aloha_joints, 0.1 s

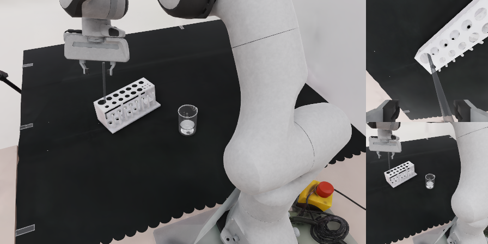R joints 9 37 15 -87 12 104 81, 574 284 218, -41 20 -89, -33 -94 -6, 61. Camera -231 298 742, 66 -26 -71, -35 -94 2
[0.154, 0.648, 0.263, -1.513, 0.204, 1.814, 1.416, 0.78]

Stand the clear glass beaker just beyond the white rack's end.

[0.152, 0.638, 0.264, -1.510, 0.205, 1.800, 1.418, 0.79]
